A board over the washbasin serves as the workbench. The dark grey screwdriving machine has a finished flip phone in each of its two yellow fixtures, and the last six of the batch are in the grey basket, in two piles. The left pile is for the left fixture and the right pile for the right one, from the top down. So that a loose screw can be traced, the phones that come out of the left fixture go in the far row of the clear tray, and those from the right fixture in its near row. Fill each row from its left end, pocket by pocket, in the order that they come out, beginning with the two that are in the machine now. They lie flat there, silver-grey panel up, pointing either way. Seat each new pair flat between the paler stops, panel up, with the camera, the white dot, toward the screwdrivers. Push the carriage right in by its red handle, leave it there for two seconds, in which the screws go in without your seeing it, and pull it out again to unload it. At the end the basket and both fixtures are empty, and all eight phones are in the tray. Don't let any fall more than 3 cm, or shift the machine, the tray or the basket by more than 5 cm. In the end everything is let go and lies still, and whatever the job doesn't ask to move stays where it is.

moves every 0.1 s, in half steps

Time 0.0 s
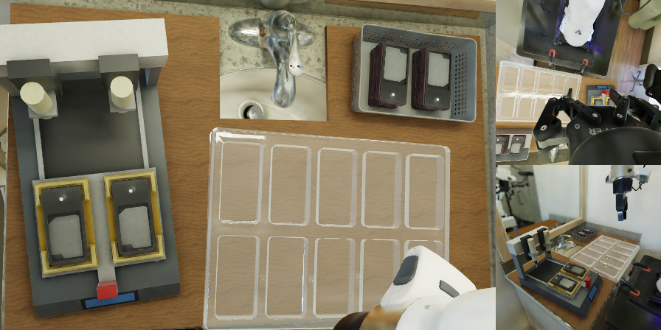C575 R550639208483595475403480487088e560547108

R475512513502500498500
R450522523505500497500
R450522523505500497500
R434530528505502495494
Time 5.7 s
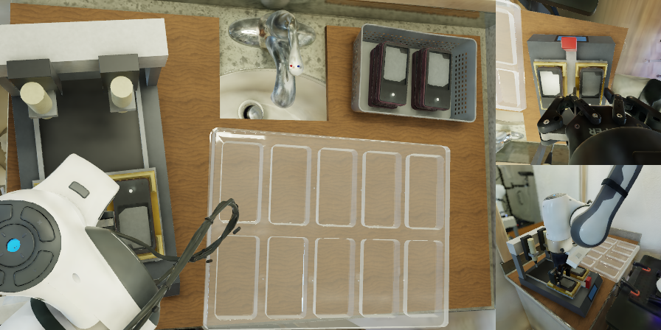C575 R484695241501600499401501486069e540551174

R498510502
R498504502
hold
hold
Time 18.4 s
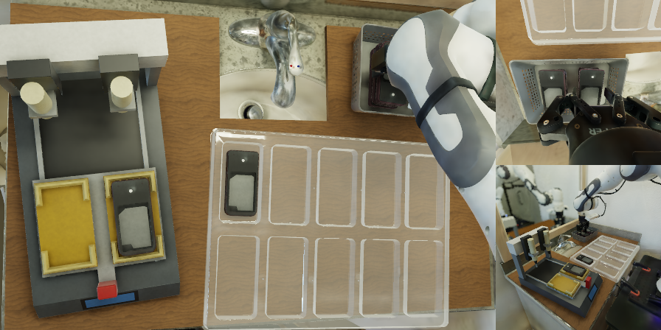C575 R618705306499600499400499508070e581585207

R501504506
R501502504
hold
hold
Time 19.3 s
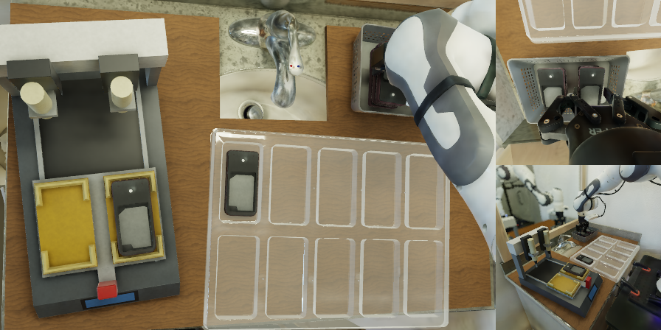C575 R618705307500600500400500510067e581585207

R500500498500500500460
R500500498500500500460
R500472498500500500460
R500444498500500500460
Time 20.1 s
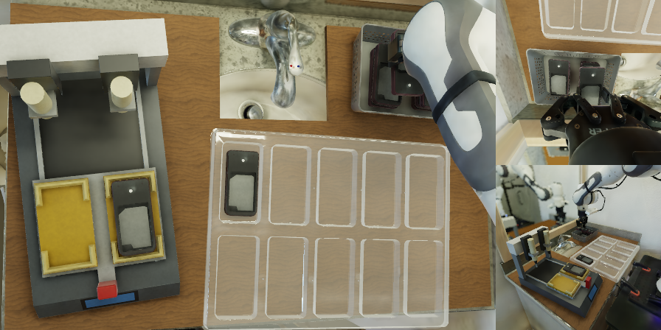C575 R619692309501600502400501497055e580580204

R449412435496440501490
R437430418496438501490
R428450403496436501490
R425464397496436501490
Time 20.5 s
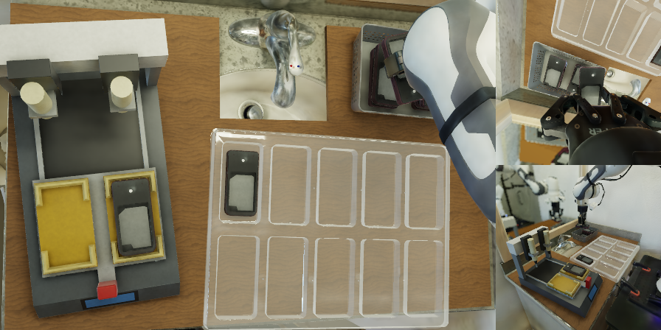C575 R610683302500600500405500469055e577570197

R425474397498436502490
R425482397500436500490
R427484399502436500490
R427484399502436498490
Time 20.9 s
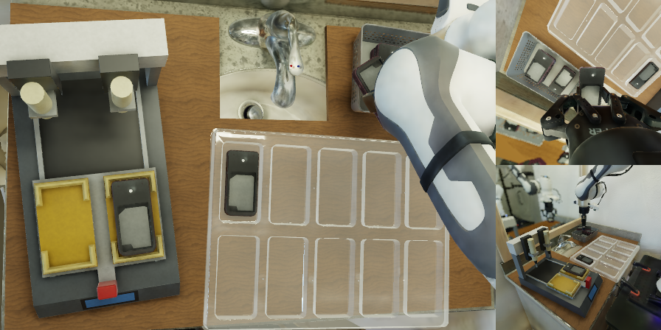C575 R601683293499600499416499446055e574562191

R429482400502436498490
R431482400502436498490
R430482402502436498490
R432482402504434499490
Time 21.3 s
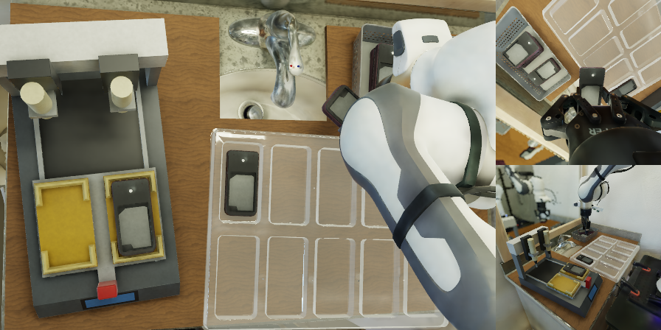C575 R588683281499600498438498421055e570555182

R431482406504434499490
R431482408505436497490
R428482412505436497490
R427482416505436497490
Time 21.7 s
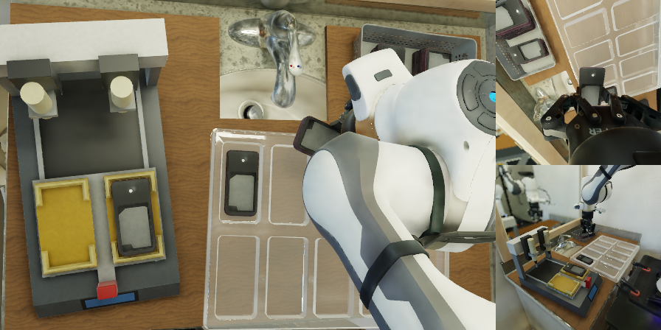C575 R577682270499600498465498406055e566550174

R424482419502436498490
R423484423504436499490
R420484428504438499490
R417484432504438499490
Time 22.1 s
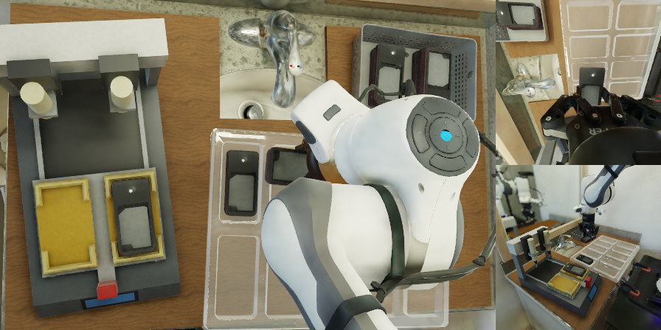C575 R566682261500600498494498400055e562546167

R412484437504438499490
R409484440504438501490
R408486444504438501490
R409486448504438501490
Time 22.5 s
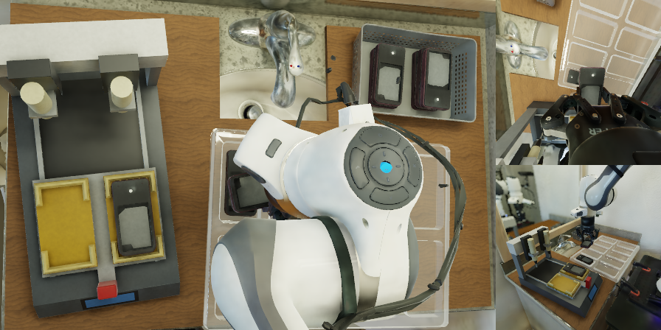C575 R552682254500600497524498403055e557544162

R410488453506438501490
R409488457506438501490
R408490461504438501490
R410490465504438501490
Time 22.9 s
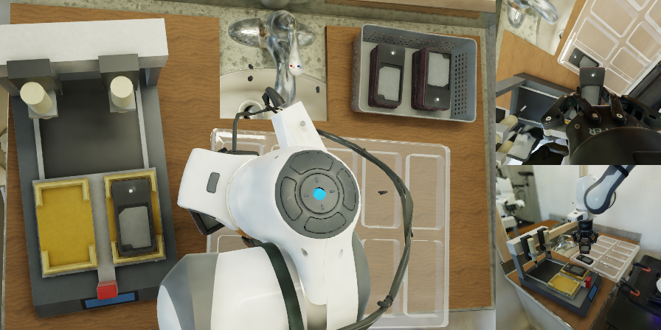C575 R538682249500600498551498414055e554544159

R408490471504438501490
R407490475504438501490
R406492479504438501490
R406492483504438501490
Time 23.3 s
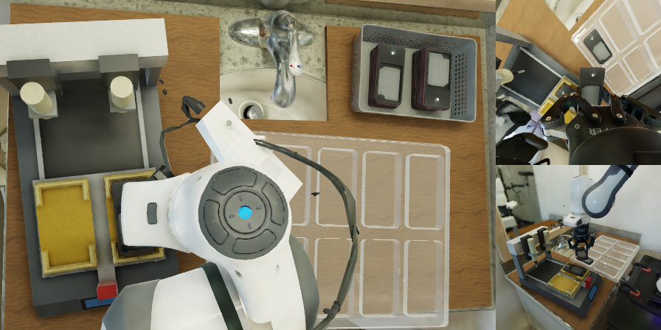C575 R523682246500600498574499432055e551544158

R405494486504438501490
R404494490504436501490
R403498494502436500490
R402500496502436500490
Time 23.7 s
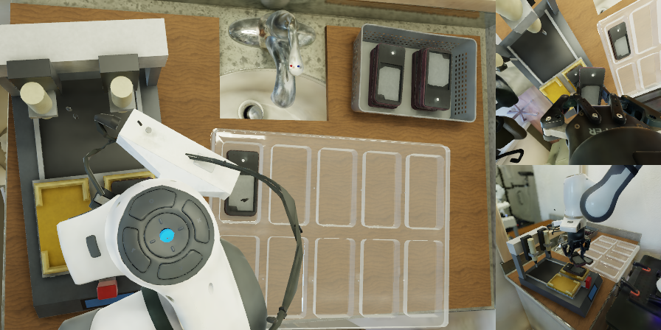C575 R509681243500600499590500457055e549544159

R402504498502436500490
R402506498500436500490
R404512499500436500490
R410516500500440500490
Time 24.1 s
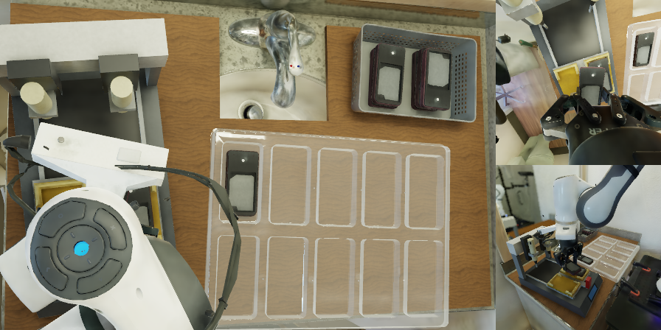C575 R495682242500600500599500484055e547545163

R430516500498454500490
R446524502498460500490
R460528505500464500490
R466530505500468500490
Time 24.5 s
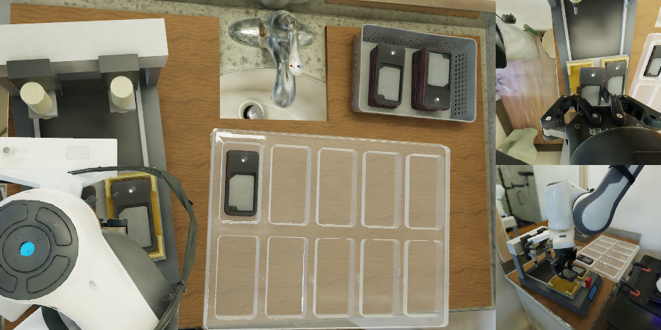C575 R487686241501600500600499502055e546548169

R469528503500472502490
R474518504500478502490
R480514506502484502490
R486512507502488502490
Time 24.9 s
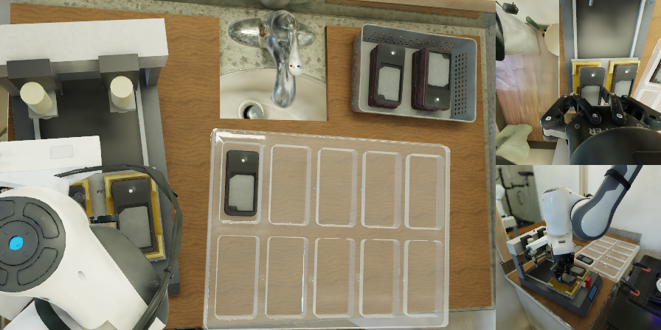C575 R485690241501600499600500509055e545550173

R490514506502490500490
R492516506502492500490
R492516506504492501490
R492512506504494501490
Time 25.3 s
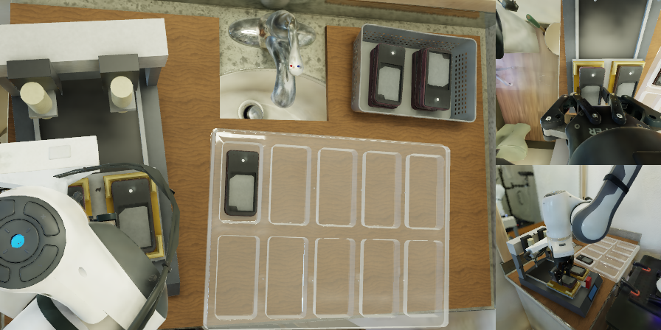C575 R485693241500600498599500511055e545551176

R492506506504494501490
R492500506
R494498507
R494496507
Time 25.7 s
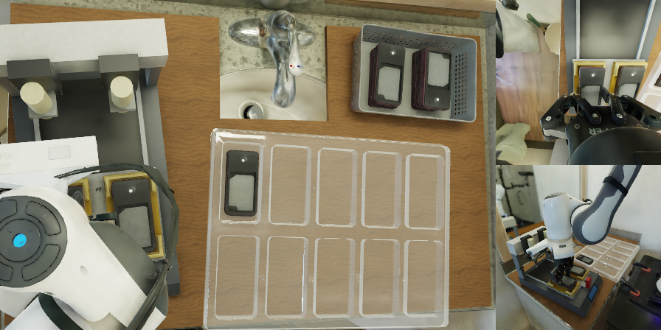C575 R484694241500600498599500512055e545551177

R494496507
R495496505
R498498502
hold
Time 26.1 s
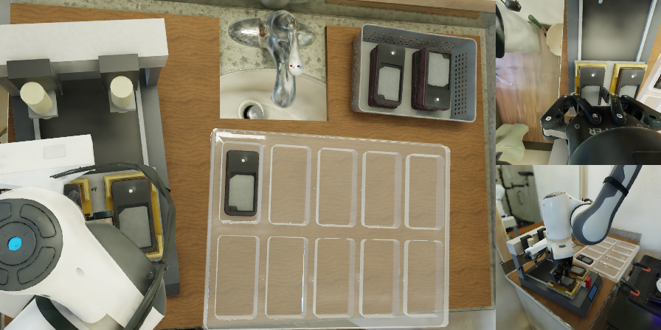C575 R484693242500600500599500514055e545551177

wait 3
R500504498
R499510496
R497516495
R495522493
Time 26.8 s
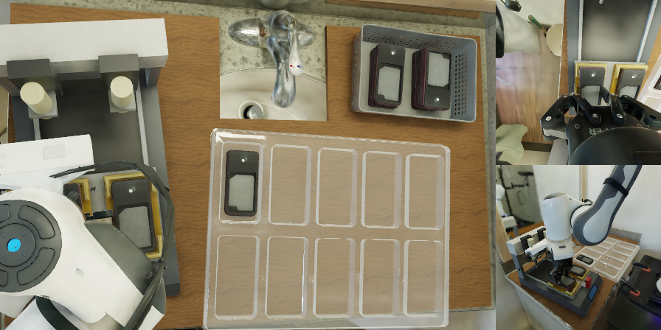C575 R484694242500600500599500514055e545552177

R495524493
R497518493
R499512496
R499508496
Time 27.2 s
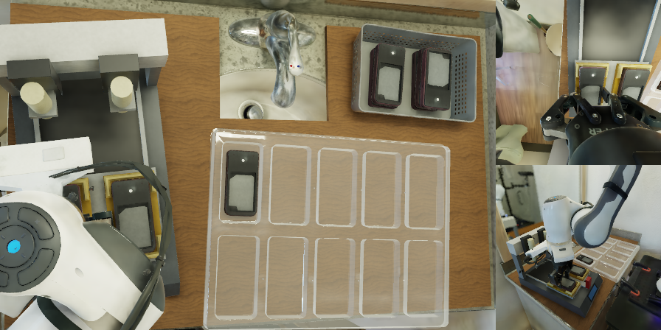C575 R483696242500600500599500514055e544552178

R499508496
R499508496
R499508496
R499508496
R499508496
R499508496
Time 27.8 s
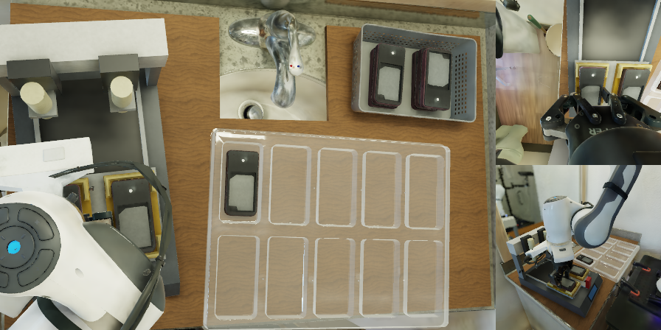C575 R483696242500600501599500514055e544552178

R499506496
R499506496
R499506496
R499506496
R501506494
R504504493
R504504493
R504504493
R504504493
R504504493
R504504493
R504504493
R504504493
R504504493
R504504493
R504504493
R504504493
R504504493
R504504493
R506504493
R508504494498502500490
R508504494
R508504494
R508504494
R508504494
R508504494
R508504494
R508504494
R508504494
R508504494
R505502495
R503498497
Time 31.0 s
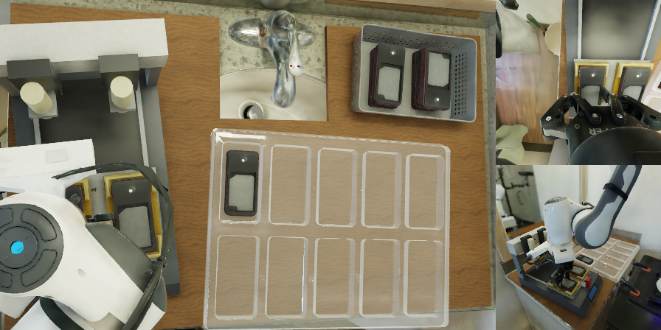C575 R484697241500600500599500513055e544552179

R503498497
R503498497
R503498497
R503498497
R503498497
R503498497
R503498497
R503498497
R503498497
R503498497500500500514
R503498497500500500515
R502498498500500500515
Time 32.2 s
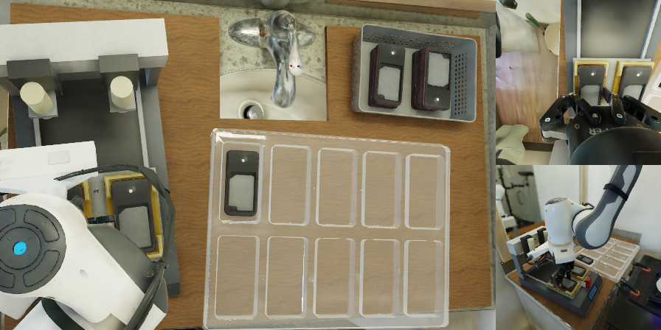C575 R485697240501600499599500512065e544552178

R500494502500500500509
R499458514
R502426517
R532420520
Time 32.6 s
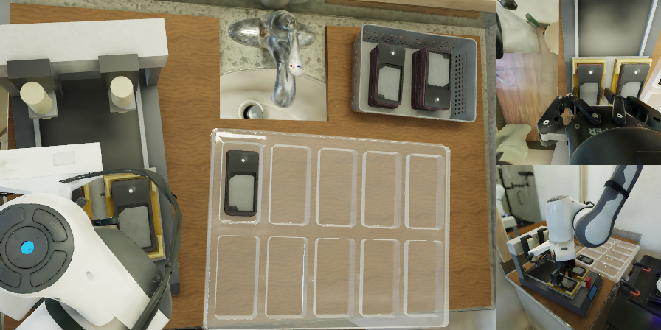C575 R485694240499600499599501510070e545551176

R563426521502494498500
R580442516503494497500
R592468511501494496500
R588484508501494496500
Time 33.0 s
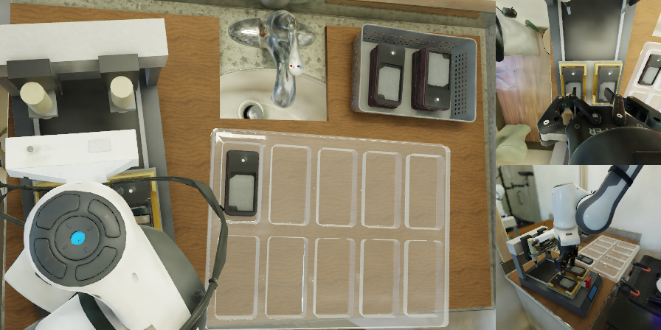C575 R496687243499600500600501510070e548547169

R579494506498492498500
R560508508500492498500
R543516510500494500500
R526520510502494500500
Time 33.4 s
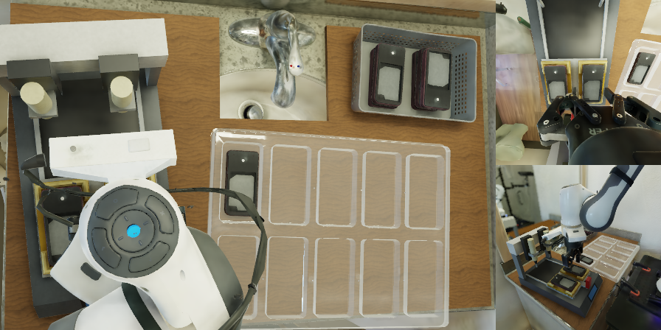C575 R506689243500600499600500510070e550546167

R518520510502494500500
R509516512502492500500
R505516513502492500500e518510529
R500518516502492498500e521512534
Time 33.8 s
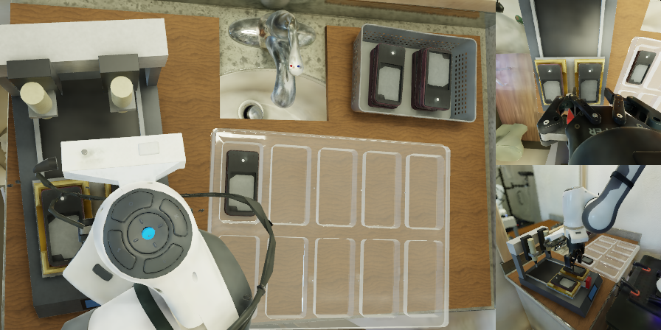C575 R508691243500600499599500511070e550547168

R498522516502494500500
R493524515
R489524514
R487516513
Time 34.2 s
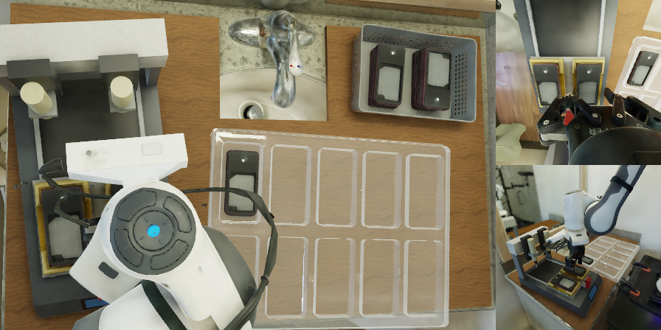C575 R509694243500600499599500511070e552548171

R488510516
R490504516
R492502519
R492500519
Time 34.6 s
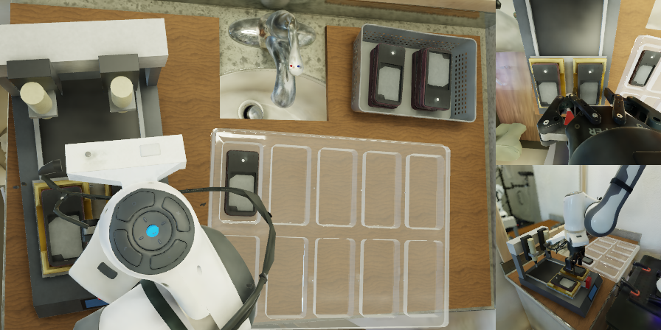C575 R509695243500600499599500512070e553548172

R492500519
R492500517
R493500513
R494502509
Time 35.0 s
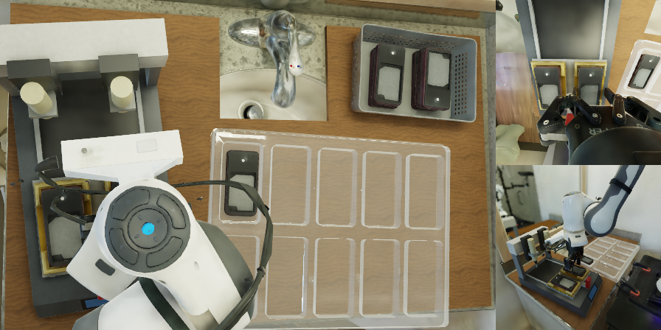C575 R508695245500600500599500513070e553549173

R497502503
hold
hold
hold
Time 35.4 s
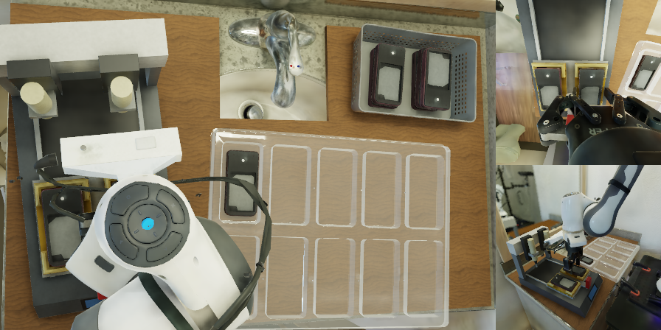C575 R508695245499600500599501513070e553549174

hold
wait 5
R502498498500500498460
R502498498500500498460
R502498498500500498460
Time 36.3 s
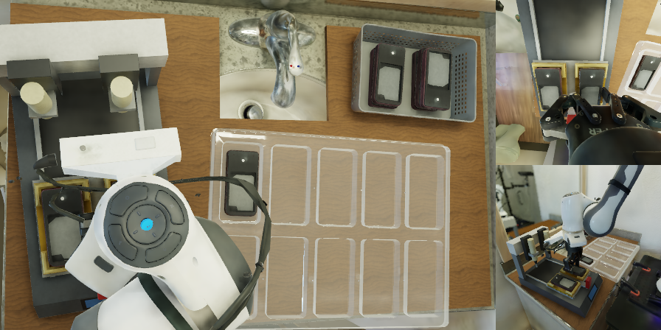C575 R508695245500600500599501513057e553549174

R502498498500498498460
R502478498500506500460
R500460498500514500460
R503450497500530500460
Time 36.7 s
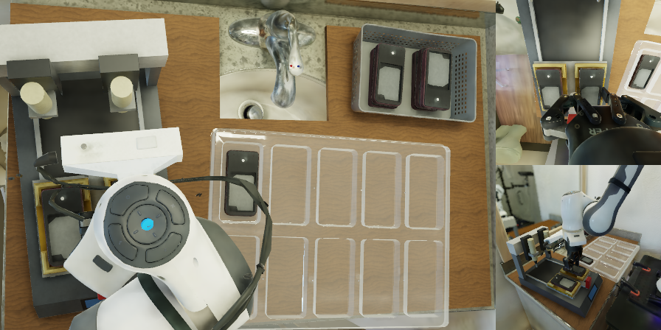C575 R507694245499600500600501509054e553548173

R505446495500544498490
R512450491500552498490
R516456485498556500490
R523466479498558500490
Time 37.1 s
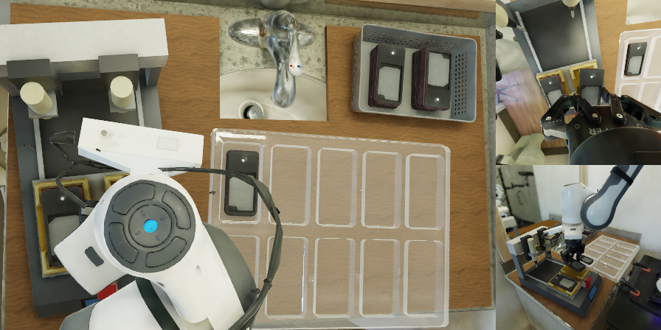C575 R509687245500600500599500484054e551546166

R528472476500558500490
R533480473500558500490
R535484471500558500490
R537488472500560500490
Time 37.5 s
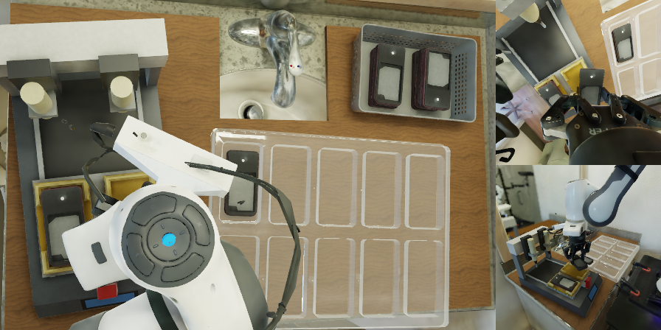C575 R512685243500600500592500460054e550544161

R539490474500560500490
R538494476500560502490
R538496476502560502490
R538498478502560502490
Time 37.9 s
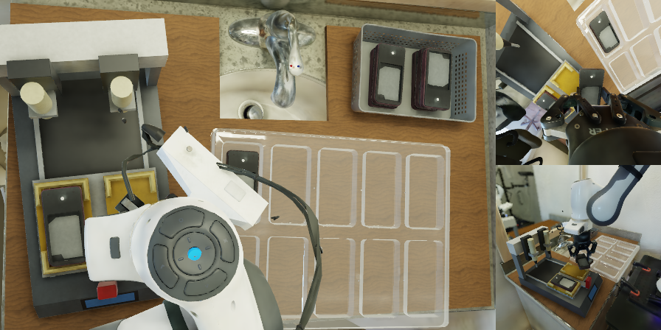C575 R517685239501600498573498432054e549543156

R535500479504560501490
R535502481504560501490
R535502483504560501490
R534502485505558503490
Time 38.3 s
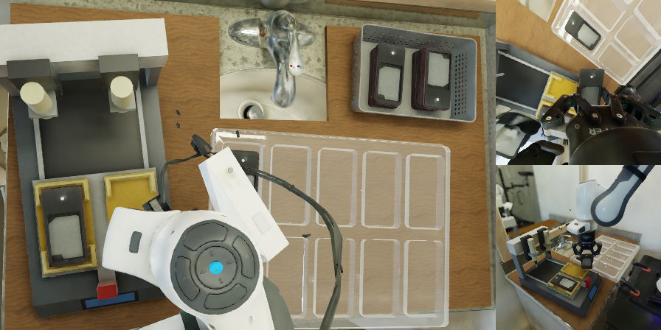C575 R522686235501600498550497414054e548543153

R534502487505558503490
R534504485505560503490
R534504485506560501490
R534504485506560501490
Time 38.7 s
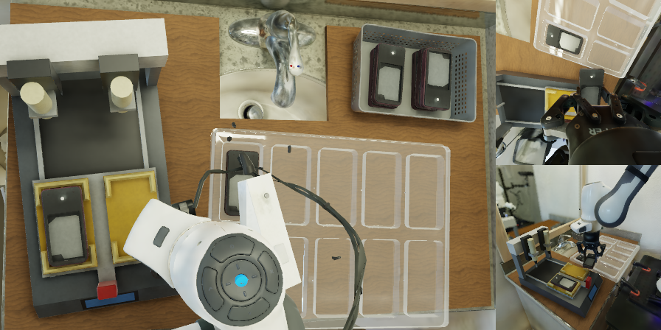C575 R527688233501600498523497403054e548542151

R534504487506560501490
R534502487506560501490
R534502487506560501490
R534502487506560501490
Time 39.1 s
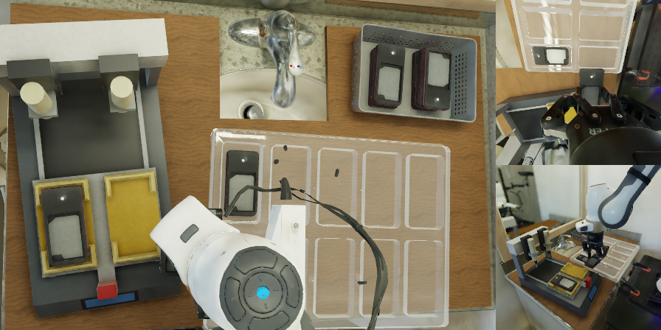C575 R532689230501600498493498400054e548542149

R532504487506558501490
R532504487506558501490
R532506487506558501490
R532506487506560501490
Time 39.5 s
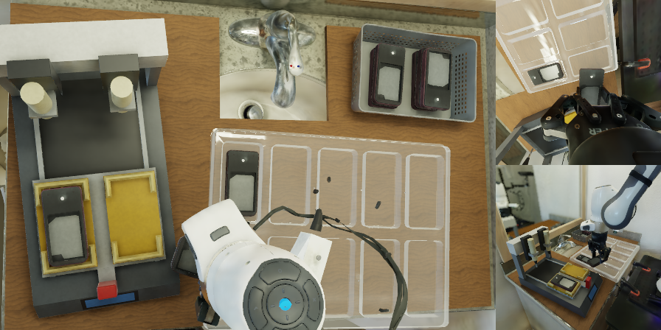C575 R536691228500600498468498405054e547542148

R530506486506560499490
R530508486504560499490
R530508486504558499490
R530510486506558499490
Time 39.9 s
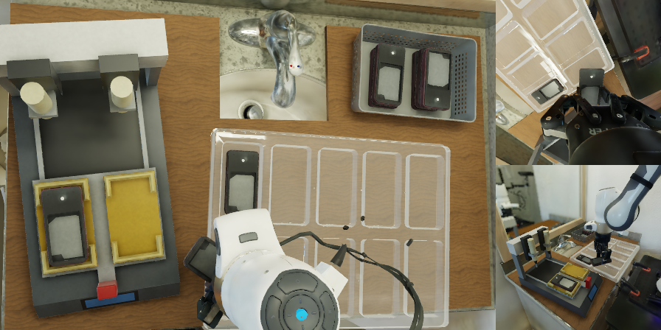C575 R541693224501600497439498421054e547542148

R529512488506558501490
R529514488506560501490
R529514488506560499490
R527518490504560499490
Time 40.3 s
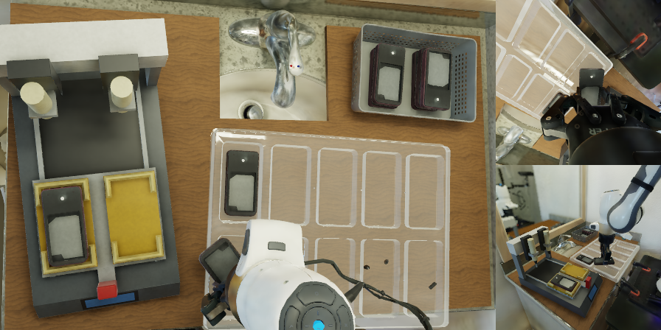C575 R545695222500600498418499442054e547542148

R523520489504558501490
R520524492504558501490
R518528494504558501490
R513534495503558503490
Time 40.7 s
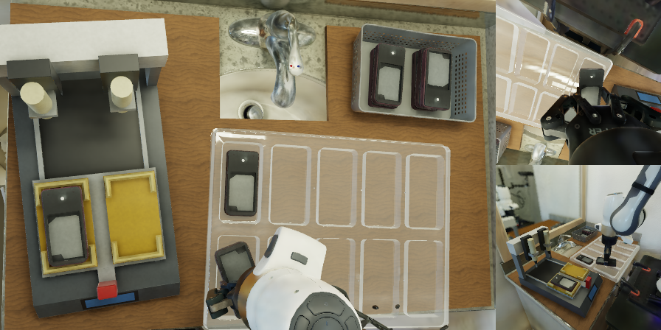C575 R549698220501600499405501469054e548542150

R511538496503558503490
R506540499503554503490
R500540502502548502490
R495534503501538504490
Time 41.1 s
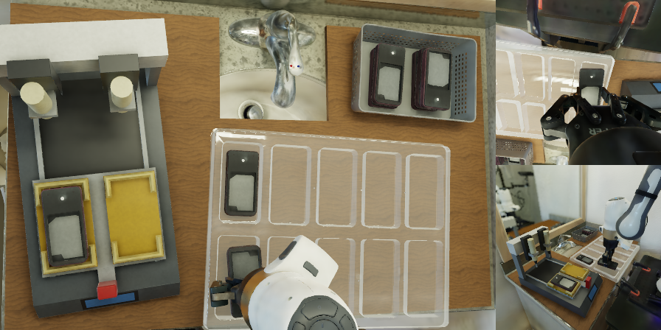C575 R552703218503600499400503495054e553543156

R490530506503526507490
R488526509503514507490
R491524512503508507490
R491524514503504507490
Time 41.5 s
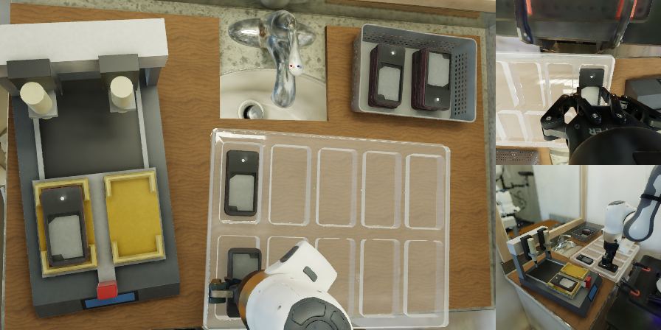C575 R552706218503600499400503502054e559544161

R488524516503502507490
R486520515501502506490
R485514513
R487508513
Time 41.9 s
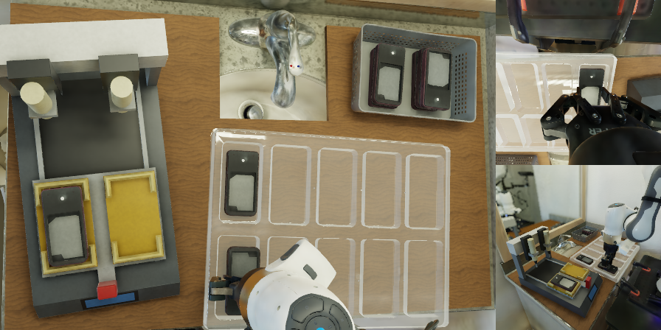C575 R552709218501600499400501503054e564546165

R489504512
R491502512
R491502510
R492502508
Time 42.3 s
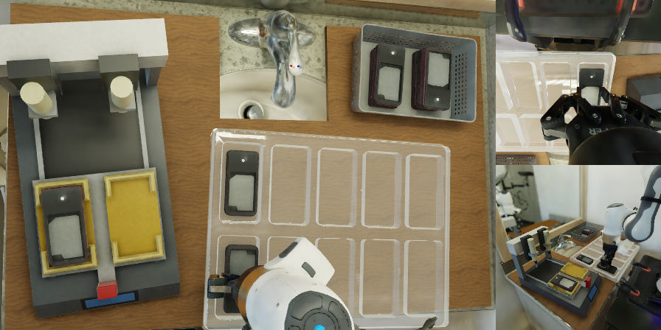C575 R551709219501600499400501504054e564546166

R494502507
R497502503
hold
hold
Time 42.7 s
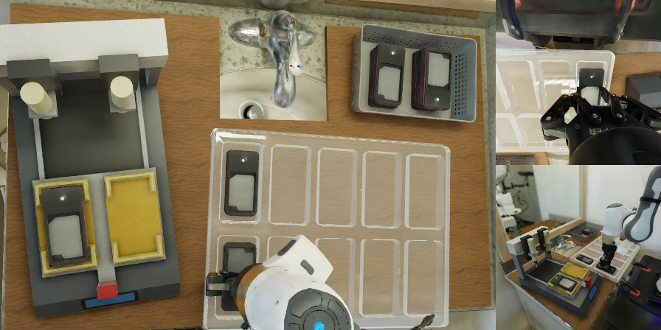C575 R550709219500600499400500504054e565547167

hold
hold
hold
R500500500500500500515
R500500500500500500515
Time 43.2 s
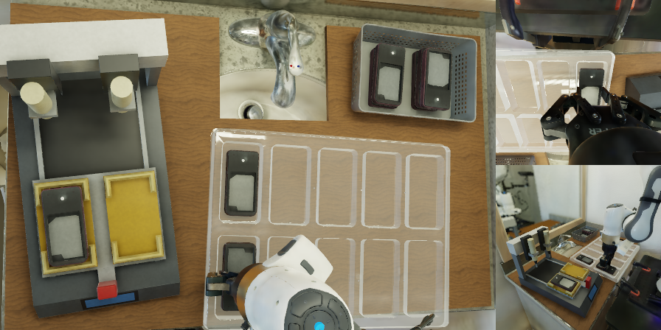C575 R550710219500600499400500504057e565547167

R500500500500500500515
R500498498500500500509
R502470500
R504440501
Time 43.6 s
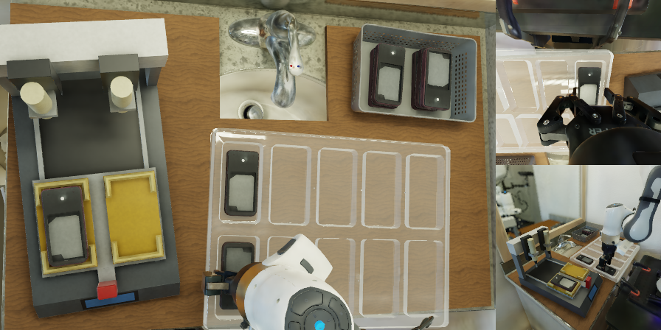C575 R549709221498600500400498505069e563546166

R525408516e360468369
R555384521499496494500e346470346
R577390532500496492500e375476373
R585402548502494492500e416484409
